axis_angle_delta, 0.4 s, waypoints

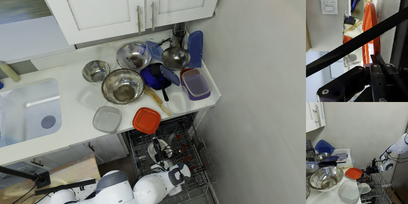R 514 266 20, 2 100 0, 0 0 -100, 3. Camera 360 -75 1187, 19 42 -89, 92 -38 1

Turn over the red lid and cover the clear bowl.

position: -1.8 -6.2 11.1; rotation: 0.06 -1.00 -0.01 20.7; gripper: 0.0
